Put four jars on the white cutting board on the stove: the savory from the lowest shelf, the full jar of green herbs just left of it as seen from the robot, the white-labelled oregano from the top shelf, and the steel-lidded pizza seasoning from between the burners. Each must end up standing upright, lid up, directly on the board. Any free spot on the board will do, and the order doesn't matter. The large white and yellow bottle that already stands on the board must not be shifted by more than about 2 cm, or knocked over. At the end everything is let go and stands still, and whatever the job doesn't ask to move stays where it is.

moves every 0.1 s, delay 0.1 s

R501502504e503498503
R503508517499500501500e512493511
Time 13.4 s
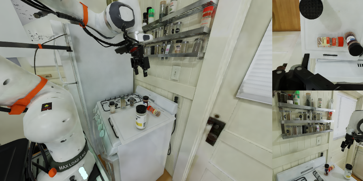C521 R510527378519598507448503585087e409463293

R505519536497500501500e526487524
R506532559496500502500e542482540
R504546581495499504500e558479557
R500560597495499505500e570481571
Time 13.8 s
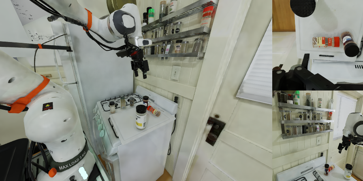C521 R509534390518598506447505585087e416461300

R493573607495499507500e577488583
R484583610495499509500e578498589
R489560579496499507500e558503568
R483562575497500507500e554511566
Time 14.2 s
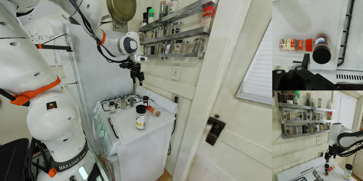C521 R503557418510600501444504583087e433458318

R476561571499500507500e548517562
R467563570499500507500e544521561
R465559562499500507500e538522555
R475543546499501505500e529519542
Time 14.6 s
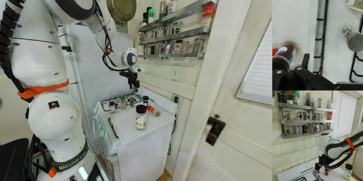C521 R493577436502600500443501582087e446462335

R490523529e518513526
R501507517
R505497510
R505494507
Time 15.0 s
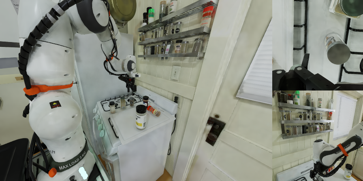C521 R490584442498600500443499582087e451465342

R504494504
R503496503
R502497502
hold
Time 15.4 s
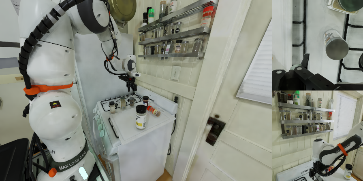C521 R491583443499600500444499583087e451465342

hold
hold
hold
hold
hold
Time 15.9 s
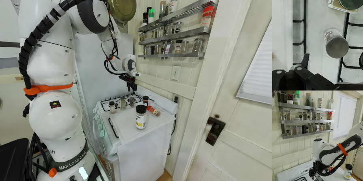C521 R491582443500600500444500583087e451465342

hold
hold
hold
hold
R501510502500500500470
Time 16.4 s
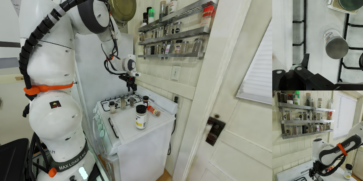C521 R491582444499600500444500583087e452466343

R501521504500500500470
R501530506501500500473
R501534509501500500483
R502527509502500500492
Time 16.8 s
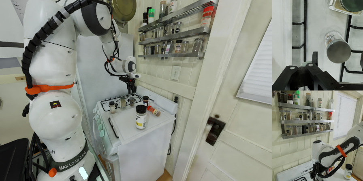C521 R490588444499600498444501583057e453467345

R502523507
R503518506
R503515505
R503512504
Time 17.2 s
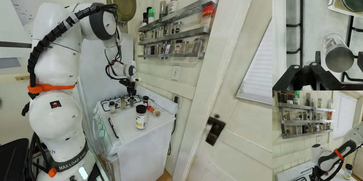C521 R490595444498600498444501583057e456469348

R503511504
R503510503
R503510503
R503509503
